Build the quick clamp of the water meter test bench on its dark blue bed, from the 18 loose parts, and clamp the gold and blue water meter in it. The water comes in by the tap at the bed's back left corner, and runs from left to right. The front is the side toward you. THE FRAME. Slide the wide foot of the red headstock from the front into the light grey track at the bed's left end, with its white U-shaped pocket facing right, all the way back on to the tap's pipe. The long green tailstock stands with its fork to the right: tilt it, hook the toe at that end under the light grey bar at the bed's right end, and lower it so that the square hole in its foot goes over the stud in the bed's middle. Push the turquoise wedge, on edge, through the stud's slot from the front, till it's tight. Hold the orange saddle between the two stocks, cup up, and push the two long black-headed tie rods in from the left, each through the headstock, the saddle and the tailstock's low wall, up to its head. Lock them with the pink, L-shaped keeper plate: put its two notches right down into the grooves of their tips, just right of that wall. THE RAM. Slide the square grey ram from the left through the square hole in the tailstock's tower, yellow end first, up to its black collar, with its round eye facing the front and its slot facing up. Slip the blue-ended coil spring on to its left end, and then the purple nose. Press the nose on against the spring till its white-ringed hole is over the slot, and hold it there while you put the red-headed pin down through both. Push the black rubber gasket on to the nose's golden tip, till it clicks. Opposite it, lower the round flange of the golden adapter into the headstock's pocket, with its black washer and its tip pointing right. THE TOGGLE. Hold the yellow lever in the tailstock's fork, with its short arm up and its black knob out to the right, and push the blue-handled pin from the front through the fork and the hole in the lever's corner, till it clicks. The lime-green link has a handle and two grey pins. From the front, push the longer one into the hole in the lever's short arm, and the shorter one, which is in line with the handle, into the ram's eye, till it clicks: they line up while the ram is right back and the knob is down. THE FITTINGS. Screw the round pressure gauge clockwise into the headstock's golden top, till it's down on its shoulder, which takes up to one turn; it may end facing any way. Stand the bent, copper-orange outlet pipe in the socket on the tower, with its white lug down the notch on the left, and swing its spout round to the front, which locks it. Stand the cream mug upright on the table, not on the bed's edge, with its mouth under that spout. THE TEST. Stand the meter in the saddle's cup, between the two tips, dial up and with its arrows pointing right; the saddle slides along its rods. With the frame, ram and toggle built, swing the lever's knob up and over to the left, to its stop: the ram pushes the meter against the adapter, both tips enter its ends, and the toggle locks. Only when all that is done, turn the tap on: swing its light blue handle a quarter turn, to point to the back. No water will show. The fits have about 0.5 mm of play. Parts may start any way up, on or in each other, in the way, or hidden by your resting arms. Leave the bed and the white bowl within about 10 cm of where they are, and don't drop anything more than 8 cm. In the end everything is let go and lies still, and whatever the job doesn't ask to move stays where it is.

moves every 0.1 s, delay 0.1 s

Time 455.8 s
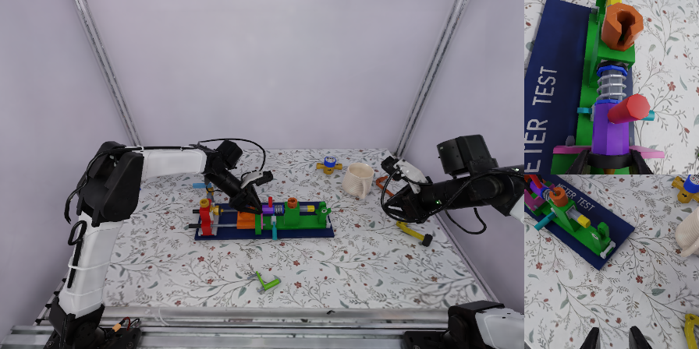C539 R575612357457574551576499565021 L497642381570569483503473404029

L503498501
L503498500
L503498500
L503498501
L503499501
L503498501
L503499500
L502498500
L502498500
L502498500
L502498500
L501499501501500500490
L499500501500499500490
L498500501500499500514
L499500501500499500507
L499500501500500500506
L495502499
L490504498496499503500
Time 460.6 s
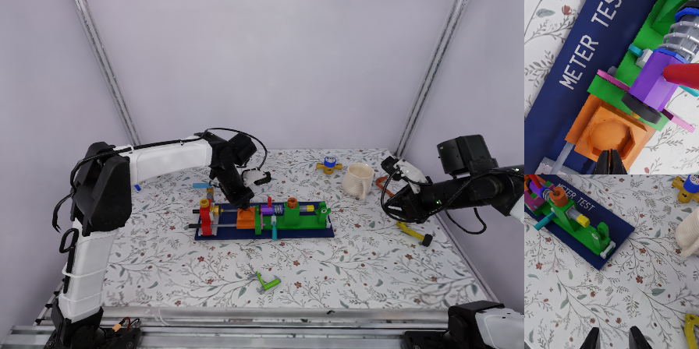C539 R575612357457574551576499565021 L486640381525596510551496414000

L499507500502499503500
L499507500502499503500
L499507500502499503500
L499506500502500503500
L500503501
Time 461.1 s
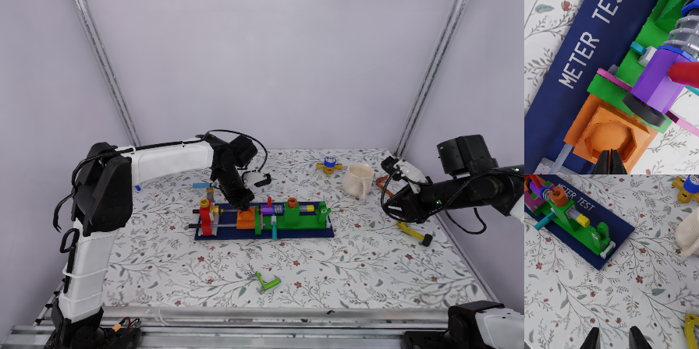C539 R575612357457574551576499565021 L485642381523597511551498414000

L500502501
hold
hold
hold
L501504501500500499500
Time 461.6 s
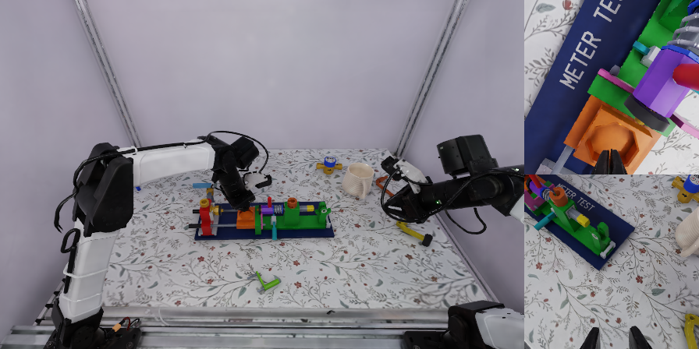C539 R575612357457574551576499565021 L485642381522597513551500414000

L503509503501500498500
L502514501500500499500
L501515500
L498510500
L495505501
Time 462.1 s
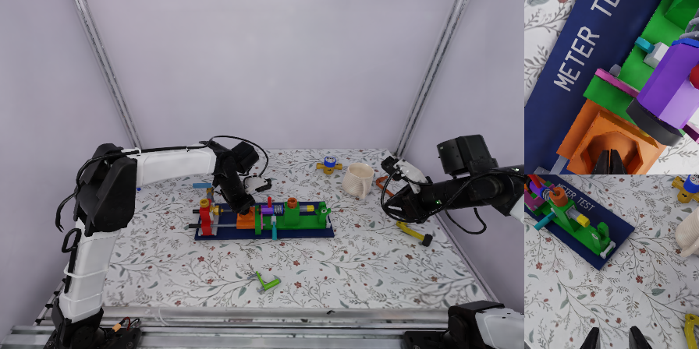C539 R575612357457574551576499565021 L485647381522597512551500414000

L493499502
L492496502
L489496501
L487496501
L486496501
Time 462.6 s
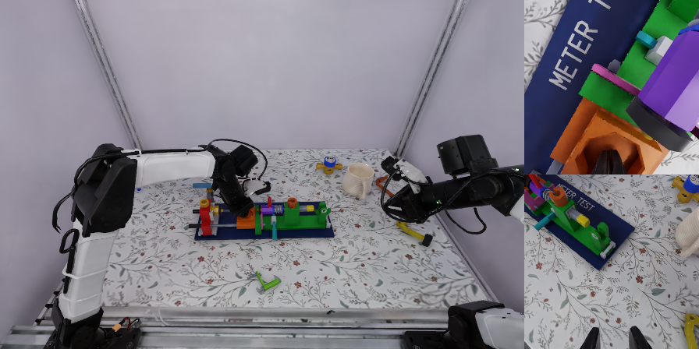C539 R575612357457574551576499565021 L485648380523596513551500414000

L484497501
L481497501498500501500
L480497501
L481497500498500502500
L482497499498500503500
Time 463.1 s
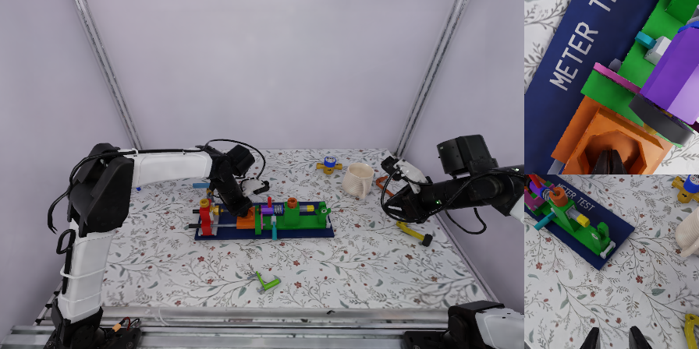C539 R575612357457574551576499565021 L484648381525596513551498414000

L483497499498500503500
L483497499498500503500
L483497499498500503500
L484497500499499503500
L488497499
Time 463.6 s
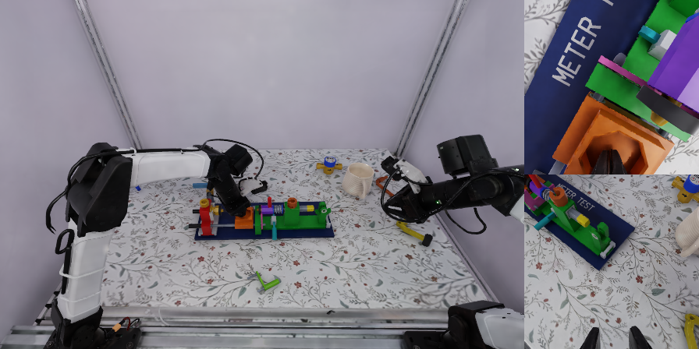C539 R575612357457574551576499565021 L482648381525596512551498414000

L495497499
L501497498
L504496499
L504496499
L505497499
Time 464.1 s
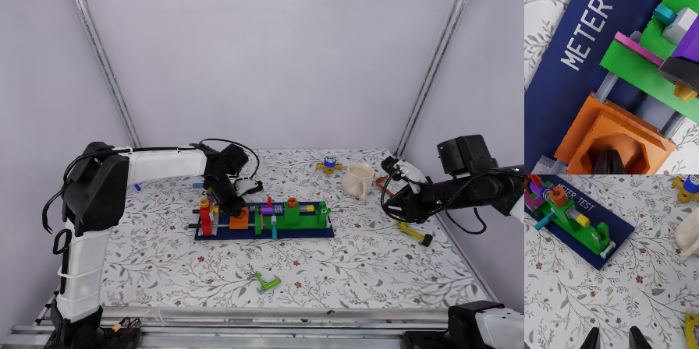C539 R575612357457574551576499565021 L479648381522597512552498415000

L505497500
L505497500
L505497500
L505497499
L504497500
L503497501
L505498501
L507499501502500500500
L510498501
L513498501
L514497502
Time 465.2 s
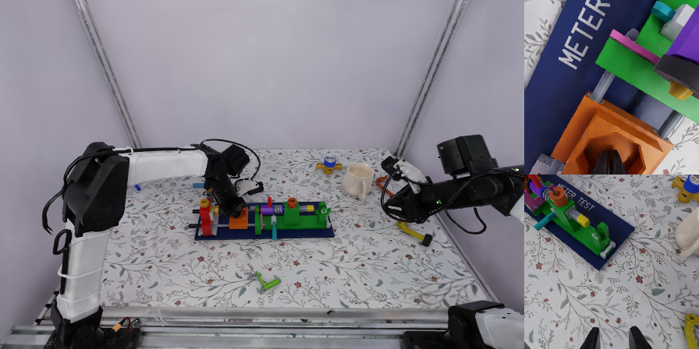C539 R575612357457574551576499565021 L479648380520597512551500414000

L514498504502499498500
L509502504
L509505504
L511504504501499499500
L511504505
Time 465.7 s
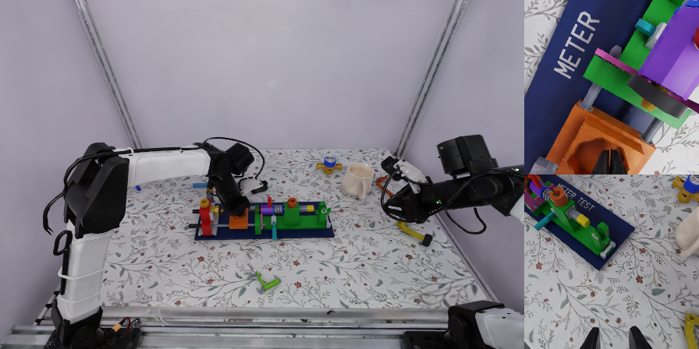C539 R575612357457574551576499565021 L482646379522597513550501414000

L509505505
L506508505
L504509505
L504509504
L504509505
L504509504
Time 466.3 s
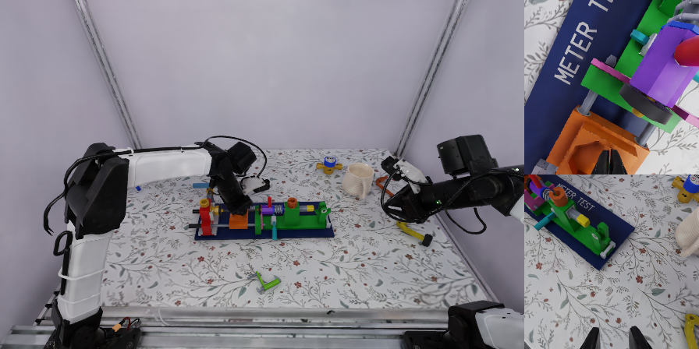C539 R575612357457574551576499565021 L484645380522596515550502413000

L503509504
L502506502
L501506501
L501506501
L501505501
L501505501
L501505501
L501505501
L501505501
L501505501
L501505501
L501505501
L502504501
L502503501
L503505502
L504506502
